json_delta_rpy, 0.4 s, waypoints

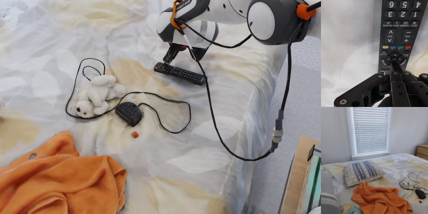R 653 -413 34, 35 3 -94, -1 100 3, 0. Camera 252 423 840, 30 -59 -75, -89 -46 0

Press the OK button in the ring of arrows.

{"arm": {"position": {"x": -2.5, "y": 1.9, "z": 5.8}, "rotation": {"roll": 0.0, "pitch": -0.1, "yaw": 0.0}}}
